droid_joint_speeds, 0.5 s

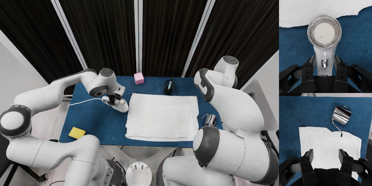R joints 3 -12 -22 -135 -5 124 27, 442 -411 271, 0 0 -100, -100 -4 0, 55. L joints -95 -60 87 -142 69 112 6, 442 194 142, 1 1 -100, -97 25 0, 39. Camera -94 -24 1147, 52 4 -85, 6 -100 -1

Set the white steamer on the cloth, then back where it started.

[0.00, 0.00, 0.00, 0.00, 0.00, 0.00, 0.00, 0.35, 0.25, -0.01, 0.01, 0.02, -0.01, -0.01, 0.27, 1.00]
